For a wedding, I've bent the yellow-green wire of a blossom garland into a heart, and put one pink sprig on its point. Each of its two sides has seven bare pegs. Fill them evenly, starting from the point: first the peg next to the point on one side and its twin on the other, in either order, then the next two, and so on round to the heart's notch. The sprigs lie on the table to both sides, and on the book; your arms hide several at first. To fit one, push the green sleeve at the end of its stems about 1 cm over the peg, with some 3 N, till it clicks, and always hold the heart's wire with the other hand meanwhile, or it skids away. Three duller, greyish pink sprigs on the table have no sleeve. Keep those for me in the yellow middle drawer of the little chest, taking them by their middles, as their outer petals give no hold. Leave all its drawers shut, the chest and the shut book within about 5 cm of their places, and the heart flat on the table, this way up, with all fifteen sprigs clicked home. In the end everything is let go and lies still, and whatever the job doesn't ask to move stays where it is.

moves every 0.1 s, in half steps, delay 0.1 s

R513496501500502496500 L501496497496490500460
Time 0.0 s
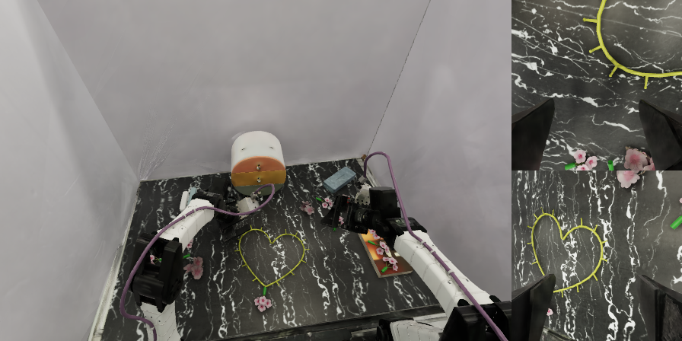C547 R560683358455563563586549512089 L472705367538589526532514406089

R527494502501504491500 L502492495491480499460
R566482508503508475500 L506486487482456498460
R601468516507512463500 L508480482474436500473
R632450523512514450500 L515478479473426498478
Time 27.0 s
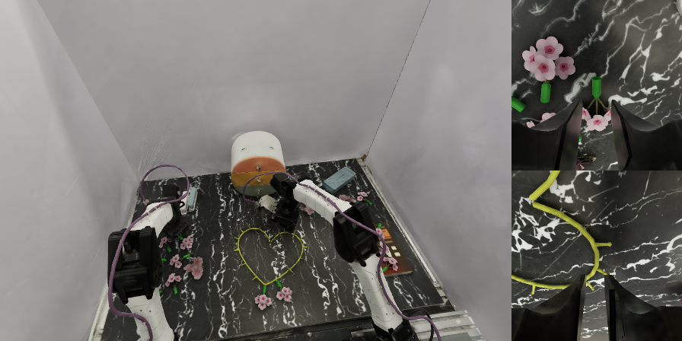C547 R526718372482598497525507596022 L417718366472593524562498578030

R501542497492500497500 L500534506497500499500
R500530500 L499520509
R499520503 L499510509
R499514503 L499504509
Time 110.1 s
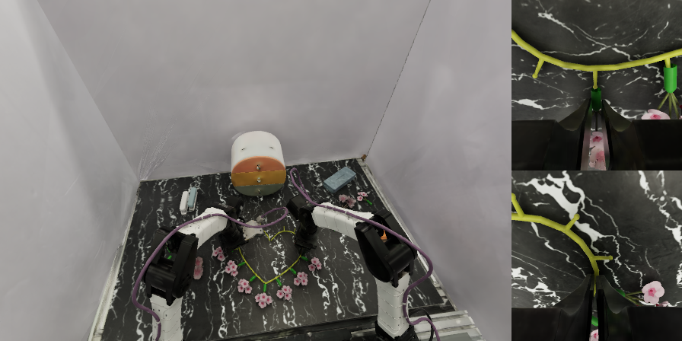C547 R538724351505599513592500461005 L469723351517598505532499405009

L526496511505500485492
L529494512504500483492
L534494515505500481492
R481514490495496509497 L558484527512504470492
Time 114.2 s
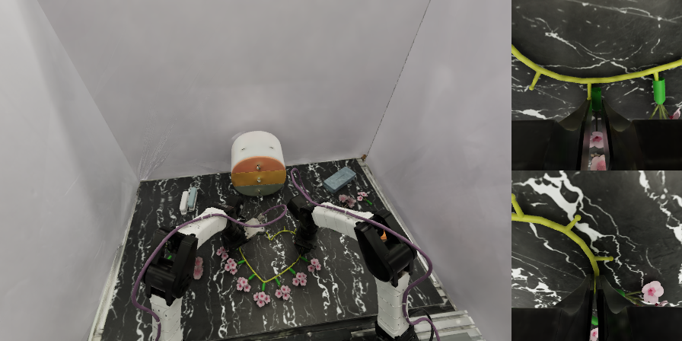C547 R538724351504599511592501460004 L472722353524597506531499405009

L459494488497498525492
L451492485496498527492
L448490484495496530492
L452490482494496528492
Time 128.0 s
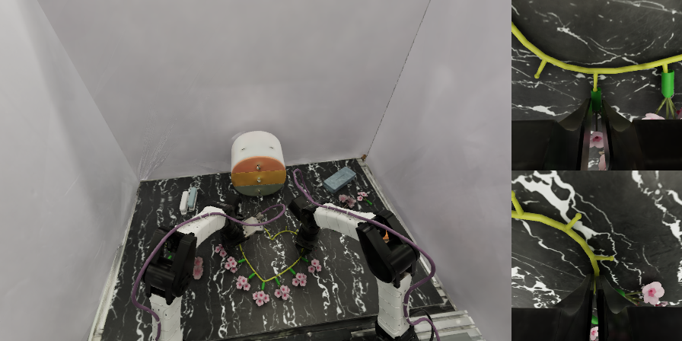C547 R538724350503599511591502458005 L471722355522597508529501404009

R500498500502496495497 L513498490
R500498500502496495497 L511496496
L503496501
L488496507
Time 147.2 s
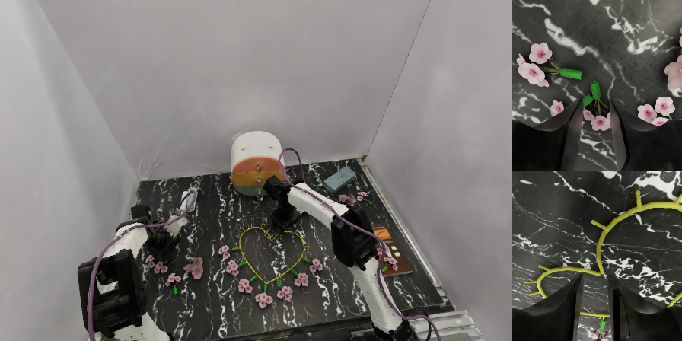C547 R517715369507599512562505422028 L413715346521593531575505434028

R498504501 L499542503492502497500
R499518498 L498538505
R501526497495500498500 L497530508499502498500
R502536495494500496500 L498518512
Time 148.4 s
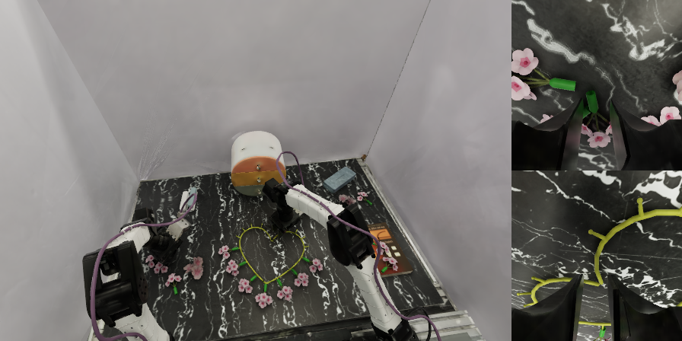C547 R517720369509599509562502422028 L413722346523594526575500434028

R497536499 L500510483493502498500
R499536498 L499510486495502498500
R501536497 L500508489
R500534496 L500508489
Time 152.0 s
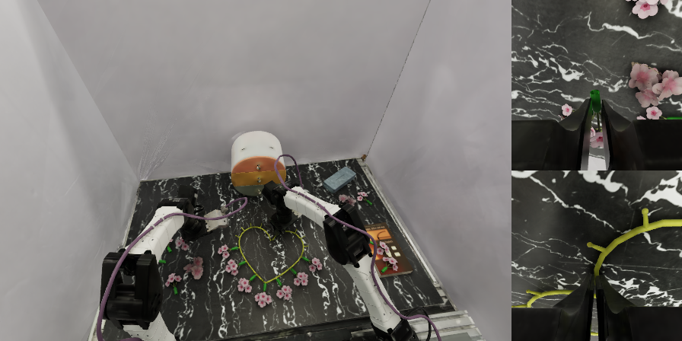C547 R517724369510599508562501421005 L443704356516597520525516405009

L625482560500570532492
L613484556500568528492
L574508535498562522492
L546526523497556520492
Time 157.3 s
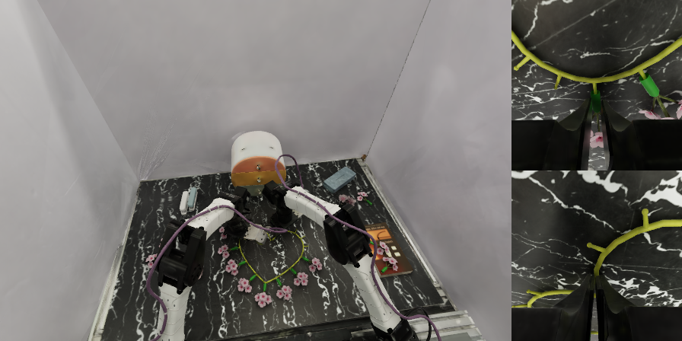C547 R517724369509599507561501421004 L474721367516599505463511408009

R377522538512510553497 L639474497499518438492
R379522537514508552497 L639474497500518440492
R404528529511508539497 L615480497500516451492
R431534521508506527497 L590484499500512463492
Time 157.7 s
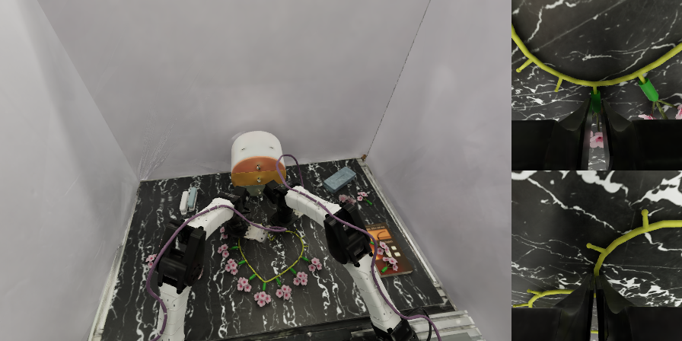C547 R517724370507600506560501420004 L474721367518598505464511407009

R448536514507504517497 L571488500502510471492
R466540507504502509497 L554490500501508480492
R480536504501502504497 L541492501500506485492
R491534499501500497497 L528494500501504491492
R499526498500498496497 L519496499500504496492
R505518496502498493497 L508500499500504500492
R506508498502498493497 L505502496499502503492
R508498499503498492497 L500504496500502504492
R506500500504498494497
R505500502504498494497
R504500500504498494497
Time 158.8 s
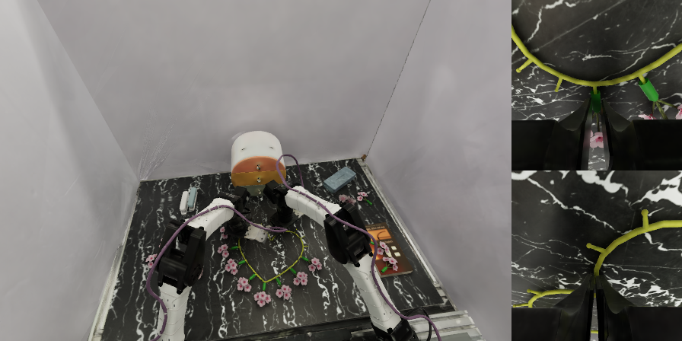C547 R517724370507600506560501420004 L474721367517598505463511408009

R505500502504498494497 L501502497
R505500502504498494497 L501502497
R504500500504498494497
R504500500504498494497
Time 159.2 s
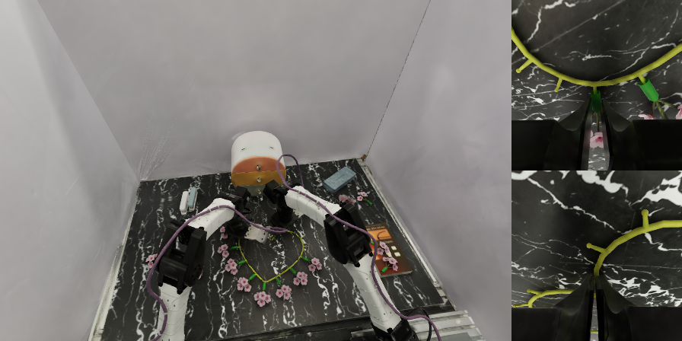C547 R517724370507600506560501420004 L474721367516598505463511408009

R505500502504498494497
R504500500
R504500500
R504500500
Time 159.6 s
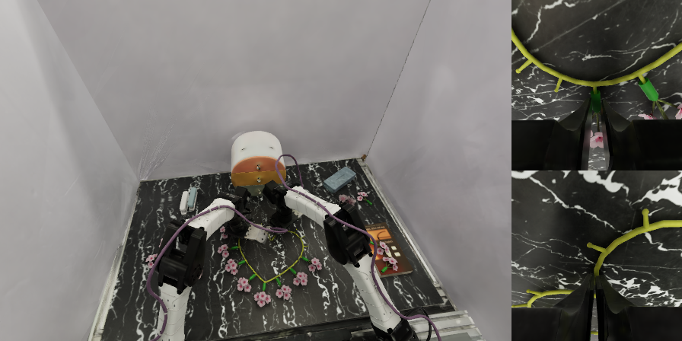C547 R517724370508599507561501421004 L474721367516599505463511408009

R504500500
R504500500
R503496501501500497519 L502502499500500500514
R499490498501500497519 L504502499500500500514
R499482498501500497516 L504500500500500500513
R496474500 L506498498
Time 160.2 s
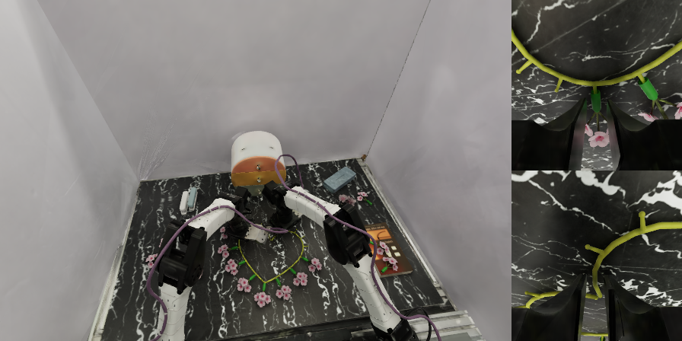C547 R518724369511599508561500421021 L475721366516599505463511408021

R489460504505500507500 L505482502503500497500
R487448510508500510500 L504464505509500494500
R487422511514498514507 L504434509514492492506
R488390513520494518507 L506404510520484490506
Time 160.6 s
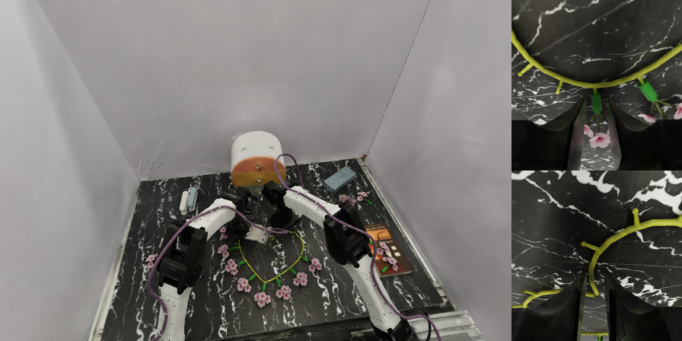C547 R518723369512599507562498421023 L475720366516598506462512408023

R519372505519472520506 L504406505513470490500
R552364496518448519500 L501424497505458491500
R602388485515420516500 L499454492497454493500
R635418487512402515500 L497476486491454495500
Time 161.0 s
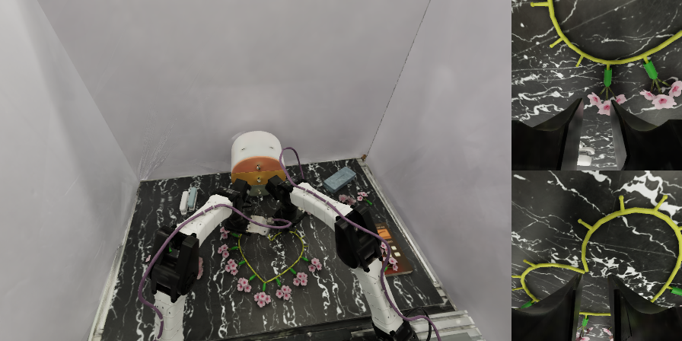C547 R522711366508599513572503431029 L476708368519597515472520406028

R653450489513390512500 L497480475487436494500
R650464494516380513500 L499474470487418494500
R640468496522372513500 L504476462484400493500
R636468500527368515500 L503482454484392491500
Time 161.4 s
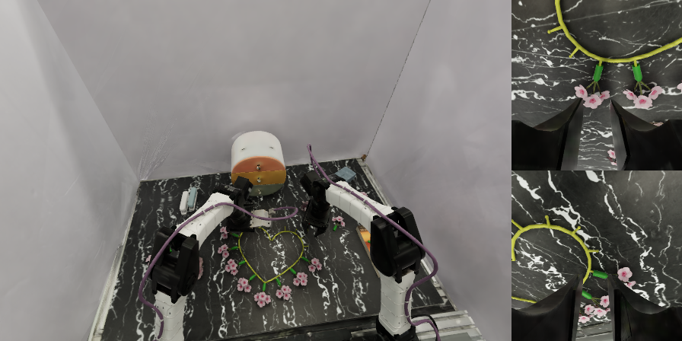C547 R550707361502599511595502468029 L476706365516598515498515401028

R637468499533368513500 L502486456486400493500
R641468502535366512500 L500488463489408494500
R639470503540368510500 L500486472493428494500
R636472506542370509500 L500486478496442495500
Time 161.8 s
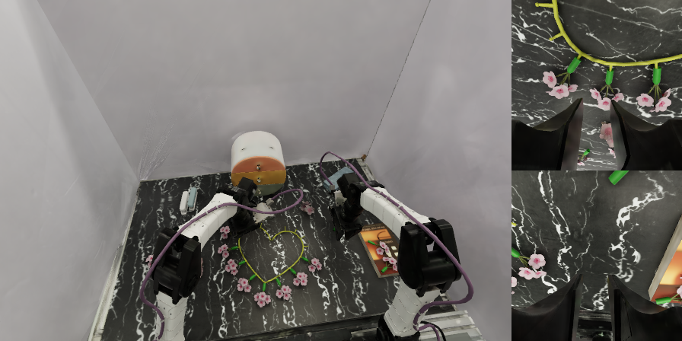C547 R575706356492599513597505523029 L477705359511598513539508408028

R621480506542378509500 L503488475497434493500
R605482510544386508500 L505490470497422493500
R574494514542398507500 L507502463494392491500
R549502515540408508500 L506514461494370490500
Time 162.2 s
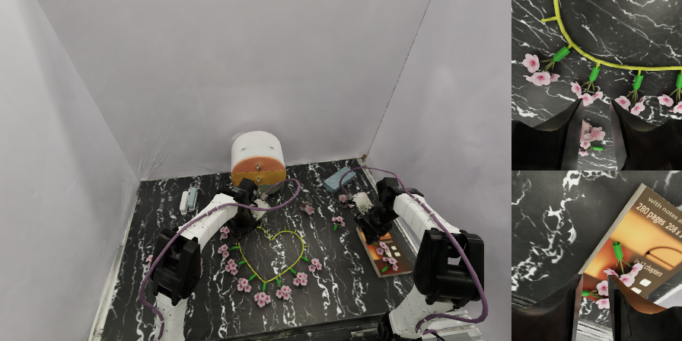C547 R598706354482597517574502567029 L478705355509599514565505424028

R519504520535428508500 L505532468496352489500
R500502528533446508500 L506540478497344488500
R491494532530466510500 L509542494504350488500
R488486530526480511500 L509540507508360488500
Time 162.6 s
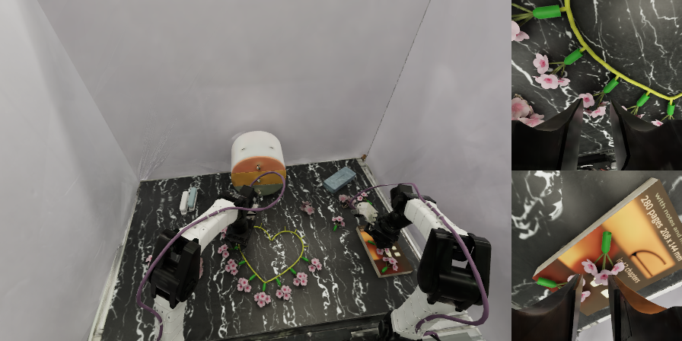C547 R603709352477596516549498587029 L478710348502599511597501476028

R490482528522490511500 L507532517513380490500
R489482526520494512500 L504526522514396492500
R488482524518498512500 L501516525515422494500
R487482522518498512500 L499508524513440495500
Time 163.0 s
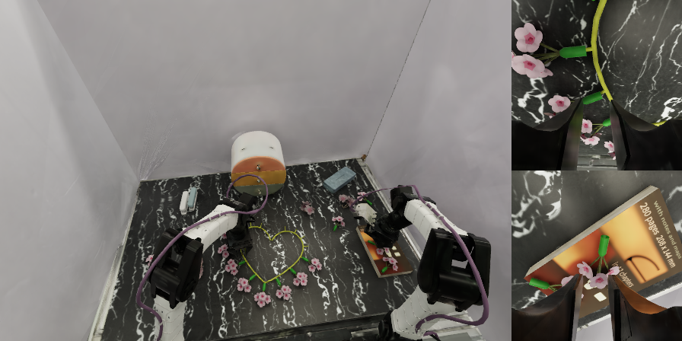C547 R603710353476595517544495590029 L480716346497599511596500527028

R488482520515498511500 L495502521511460496500
R490486513513498510500 L494498517510474498500
R490490508509500507500 L491498514508482499500
R493496503 L490496513509486501500
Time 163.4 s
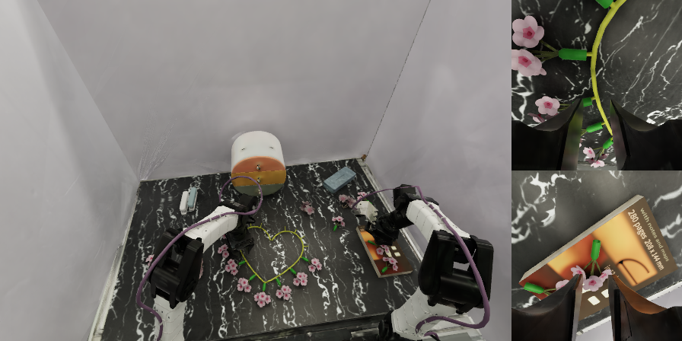C547 R603708356472593523544491589029 L481718347497599513591498542028

L490496513509488501500
L487496511507490502500
L489496511506492500500
L491498510504494500500
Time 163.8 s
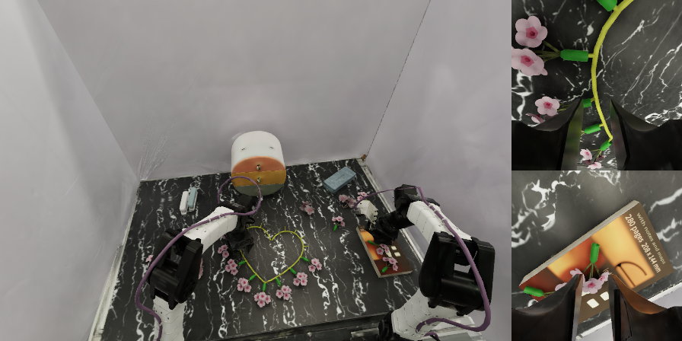C547 R602707356470592525544490589029 L481717348496599515589497545028

L494500507
L499502503
hold
hold
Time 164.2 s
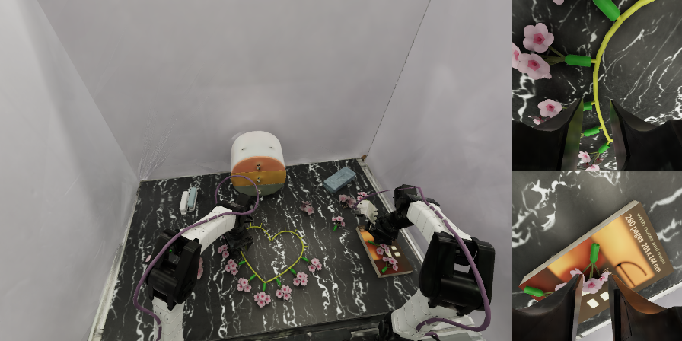C547 R602707356470592525544490589029 L479717349495599516588496548028

hold
R498514501494516500500 L502512499
R497528503491532504500 L502520499496500501500
R498542505488530503500 L502532499494500502500
R500554504486520503500 L501544497491500504500
R500556506486510501500 L500550496489500504500
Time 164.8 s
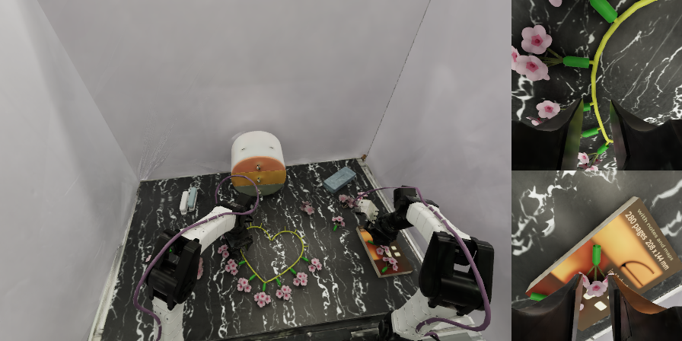C547 R602709356471592526554493584029 L480717350496598517588495548028

R501556502486504501500 L500556494489502504500
R501540502489502500500 L500546496491502504500
R501528502491500499500 L500536496493502503500
R500520500493500498500 L500532494493502503500
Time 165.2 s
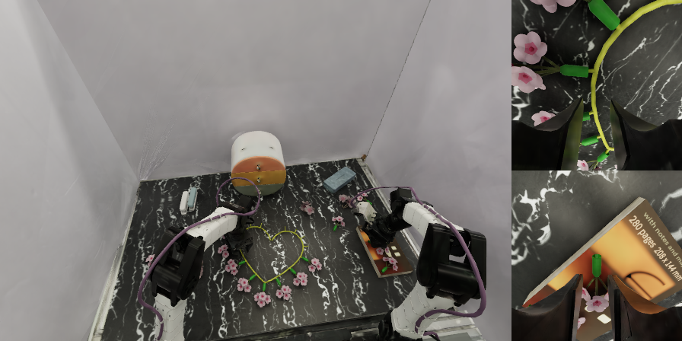C547 R602715356470593522556498583029 L480721350495599516588497548028

R500518500495500498500 L499530492491502504500
R501516502 L499530492491502504500
R501514502 L499530492491500504500
R500514500 L499526492493500503500
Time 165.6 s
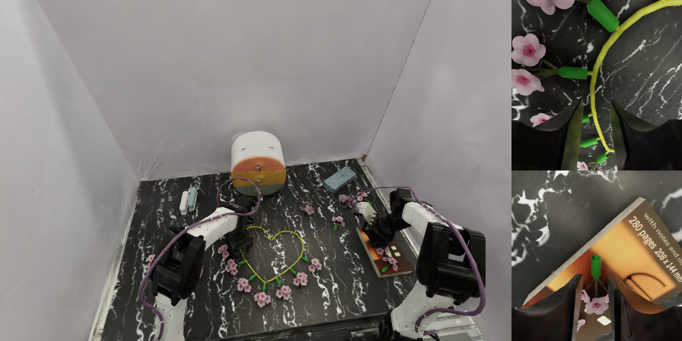C547 R602716356470593522557499582029 L480722350495599515588497548028

R498510501 L500522494494502502500
R499502503499500498471 L500510496496502501472
R501498502500500500471 L501502497498500501472
R501498502500500500483 L500500500500500500484
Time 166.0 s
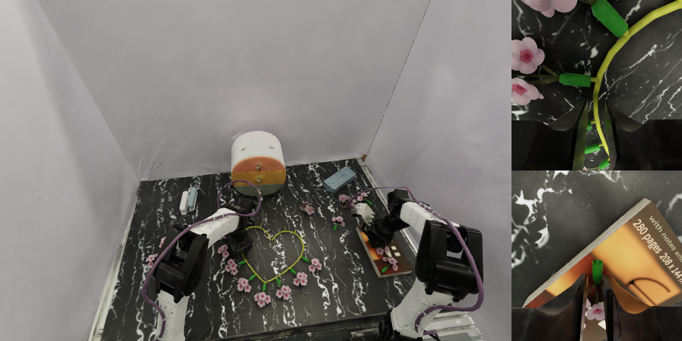C547 R602718356471594520557500583013 L480725349494599512588500548011

R501496502500500500492
R501498502500500500492
R501498502500500500492
hold
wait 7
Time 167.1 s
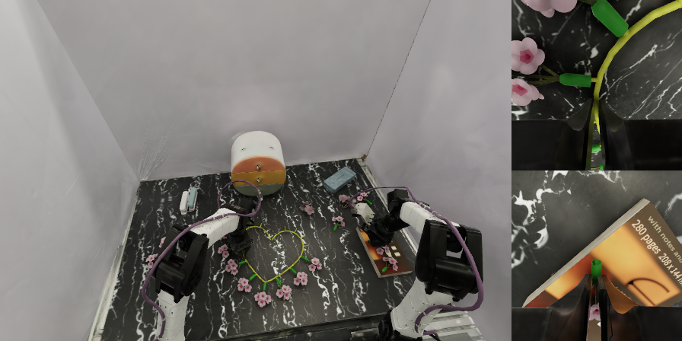C547 R602718357471594520557500582009 L480725349493599512588500548005

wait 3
R500484500506500498492
R501468504512500497492
R501438508521498494492
R500408515531498492492
R490406508529496491492
R481420501520494490492
R468448491507492491492
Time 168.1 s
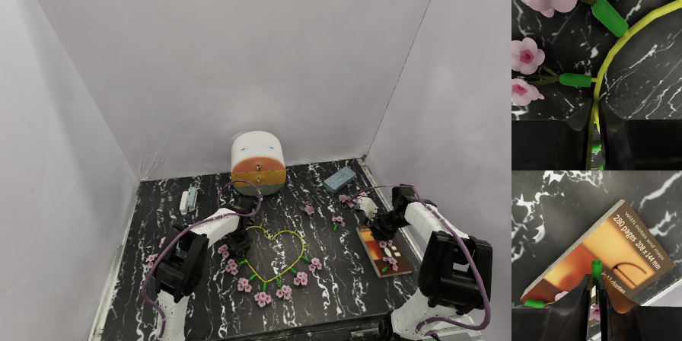C547 R602707359474592531556488582009 L480725349493599512588500548005

R461466488500490489492
R429474485494486485492
R400470486494480481492
R364472487490474476492
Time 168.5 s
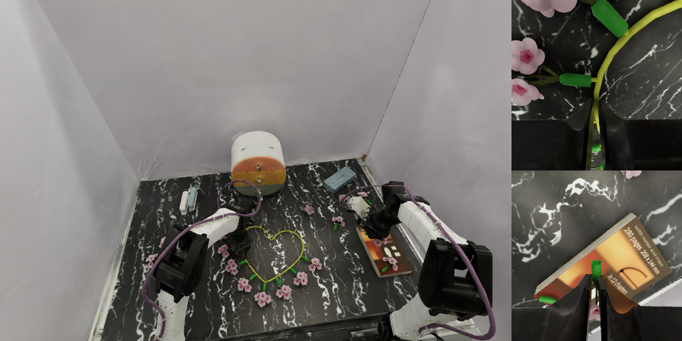C547 R593704357476593526548487587009 L480725349493599512588500548005

R349474489490472474492
R351482488487474473492
R359498487480478471492
R384522484476480471492
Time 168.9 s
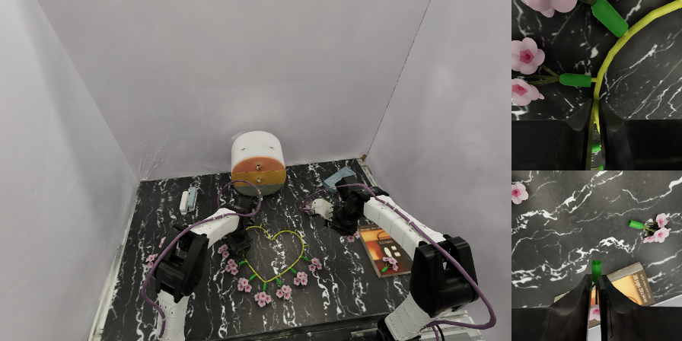C547 R566700357482597518526487596009 L480725349493599512588500548005

R401532483476482473492
R447552485480484476492
R478566489484486481492
R503572492490490485492
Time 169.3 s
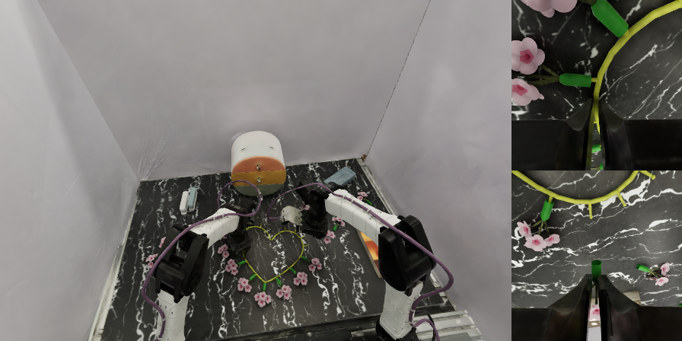C547 R548704356490599506512495599009 L480725349493599512588500548005

R510572498494492490492
R509564501498494494492
R505560502499494498492
R503548503
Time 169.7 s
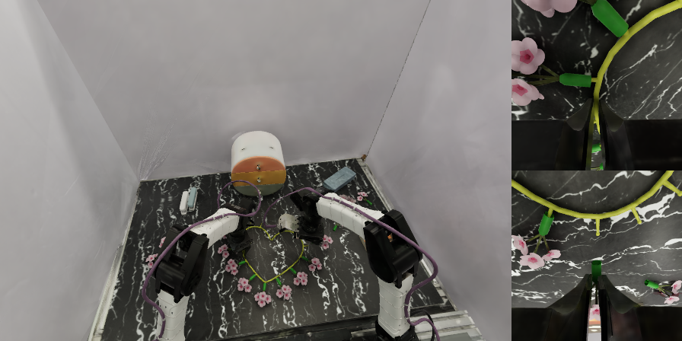C547 R548715355496600500510500600009 L480725349493599512588500548005

R501538502503494501492
R498532501503496503492
R499530498501496504492
R499524498
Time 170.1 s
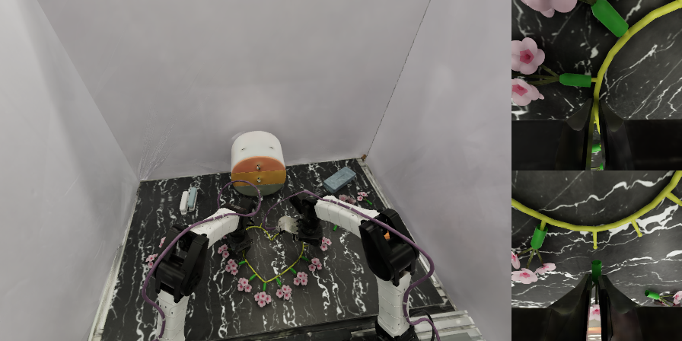C547 R548718356496600501509500600009 L480725349493599512588500548005

R500520496
R502518495
R503518492
R503518492
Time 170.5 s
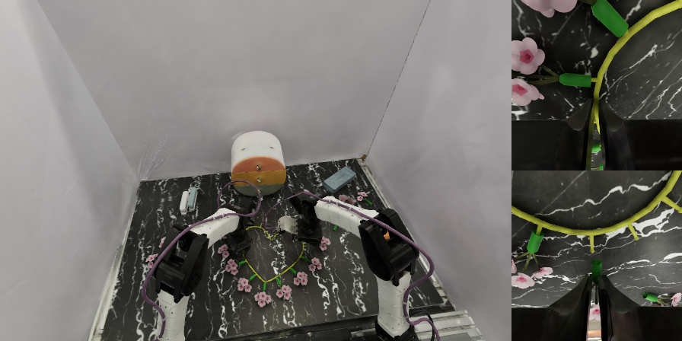C547 R547719357495600502509498600009 L480725349493599512588500548005

R503516492
R502510495
R500504500
hold
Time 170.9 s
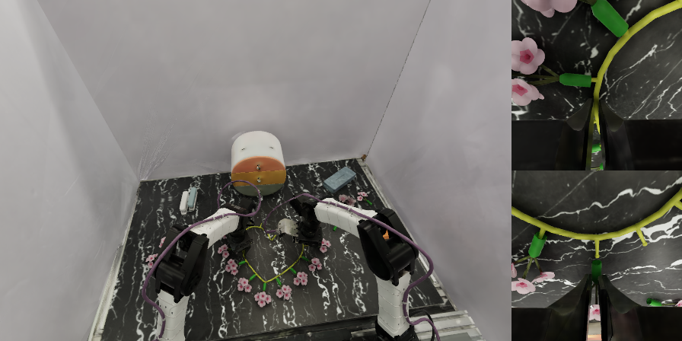C547 R547721355495600501508500600009 L480725349493599512588500548005

hold
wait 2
R490500502500500504492
R483500505502500510492
R479500506503500512492
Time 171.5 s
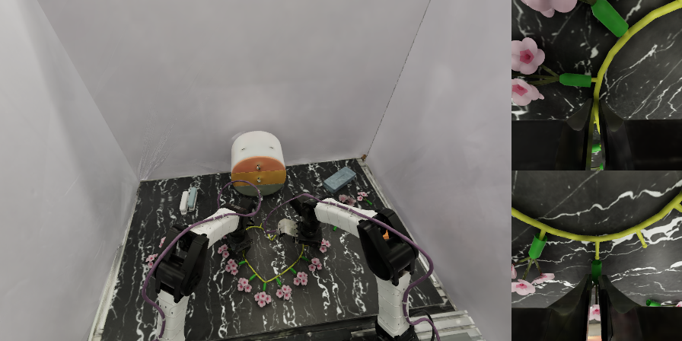C547 R547722355494600501507500600009 L480725349493599512588500548005

R479500506503502512492
R480500504500502511492
R479500502498502512492
R477500503499504513492
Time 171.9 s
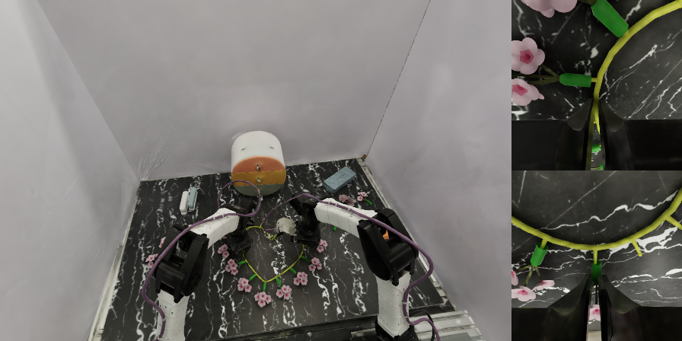C547 R544722356489599501507500600009 L480725349493599512588500548005

R475500503499504513492
R449492514505500524492 L522516496496502491497
R423484524508498538492 L544530491493504481497
R394476531512494551492 L571526495494508468497
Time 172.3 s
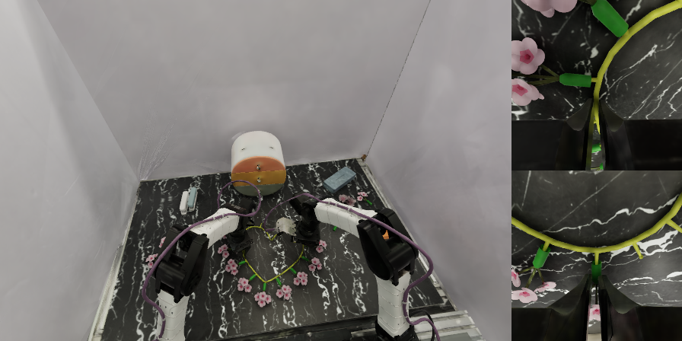C547 R544722356488599500507501600009 L480725349493599512588500548005

R365468539515490565492 L597520500498510456497
R357464540517488569492 L604518502498512451497
R354460539516486567492 L611516503497512449497
R357460535515486565492 L612516501497512449497
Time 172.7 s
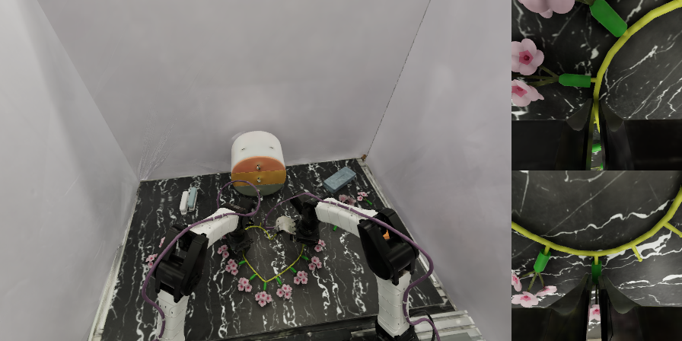C547 R543722357484599501508500600009 L479725349494599512588499548004

R358460533515486565492 L612516501498514451497
R381468526512488553492 L590520499497510460497
R405476521508492542492 L568524497497508471497
R424480515507494534492 L552526496496506478497
R442484510505494524492 L536528494495504487497
R457488506505496517492 L525526492494504491497
R470490501502498510492 L514524492494502496497
R481492497500498506492 L509520494496502500497
R491496495498498501492 L502514495497502503497
R497498493497498499492 L501506497499502503497
R500498489497500497492 L500498500501502502497
R500498489
R500498489
R500498489
R500498489
R500498489
R501498491
R500498494
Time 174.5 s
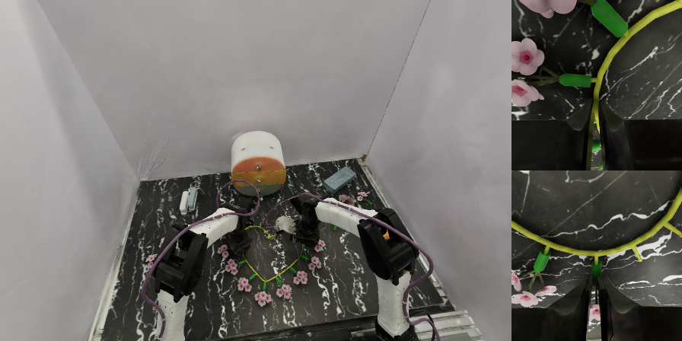C547 R543722357484599501507500600009 L479725349494599512587499548004

R500498496
hold
hold
hold
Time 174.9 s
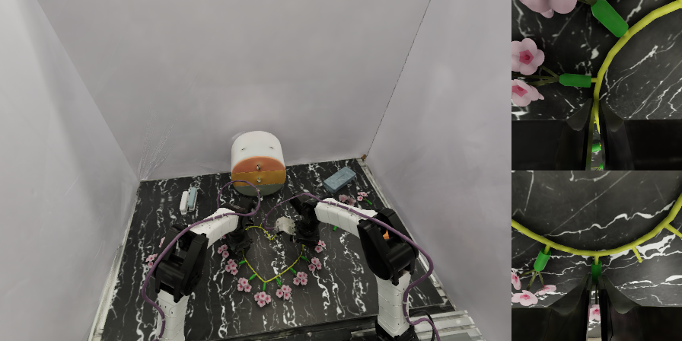C547 R543722356485599500507501600009 L479725349494599512588499548005

hold
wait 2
R497498503503500501514
R497498503503500501514
R495496504503500501513
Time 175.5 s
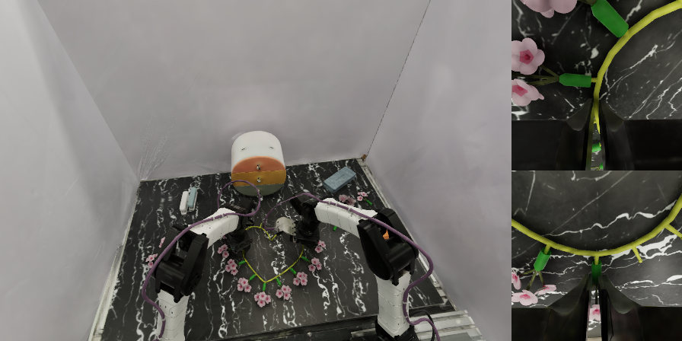C547 R543722356485599500507501600015 L479725349494599512588500548005

R495494504
R495478509508500503500
R494464511511500506500
R495428519519508510507
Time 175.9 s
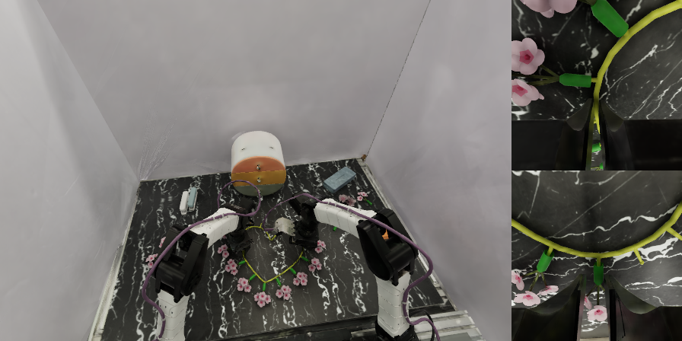C547 R542722355485599499507502600022 L479725349494599512588500547005

R497394525527516515507
R513386527523542510505
R531394529515564505500
R563426540506598498500
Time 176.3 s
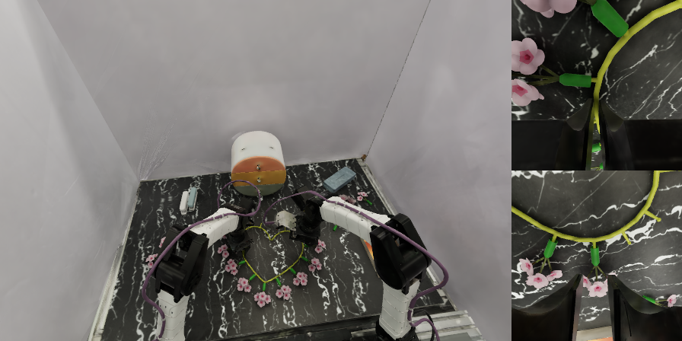C547 R541711356481598508515495599028 L479725349494599512588500547005

R592452552500622496500
R612468561500640496500
R619480567503646497500
R612494570506648500500
